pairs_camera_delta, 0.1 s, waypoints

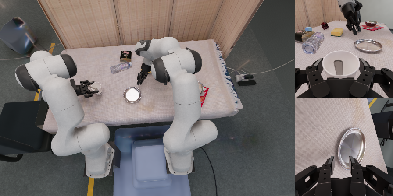R -57 -118 1251, -39 83 40, -43 22 -87, 30. L -379 -80 1209, 88 -23 42, 41 81 -42, 68. Camera 1116, 0 -46 -89

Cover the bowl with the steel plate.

R: position x=+0 y=+1 z=+2 rotation rx=-0.2 ry=+0.0 rz=+0.3 grip=+1 | L: position x=-1 y=-1 z=+1 rotation rx=+0.1 ry=+0.0 rz=-0.2 grip=-1
